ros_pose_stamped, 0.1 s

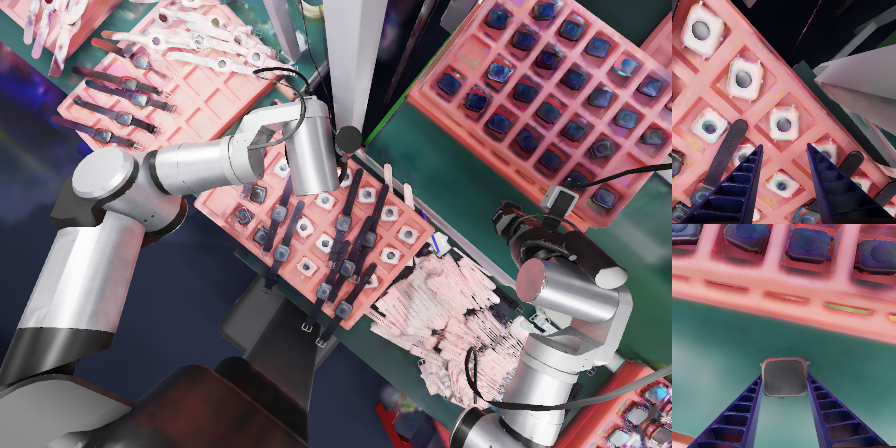R 612 -184 127, 49 13 -86, 26 -97 0, 45. L 439 222 106, 12 11 -99, 74 -68 1, 45. Camera 369 115 801, -3 -2 -100, 63 -78 -1
right_pose: {position: {x: 0.6121, y: -0.1839, z: 0.1269}, orientation: {x: -0.957, y: -0.125, z: -0.259, w: 0.035}}
right_gripper: {position: 0.0446}
left_pose: {position: {x: 0.4388, y: 0.2224, z: 0.1058}, orientation: {x: -0.912, y: -0.401, z: -0.079, w: 0.027}}
left_gripper: {position: 0.0447}

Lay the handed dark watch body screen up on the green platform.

right_pose: {position: {x: 0.6145, y: -0.1861, z: 0.1033}, orientation: {x: -0.957, y: -0.127, z: -0.257, w: 0.035}}
right_gripper: {position: 0.0319}
left_pose: {position: {x: 0.4447, y: 0.2255, z: 0.0831}, orientation: {x: -0.909, y: -0.408, z: -0.079, w: 0.034}}
left_gripper: {position: 0.0441}
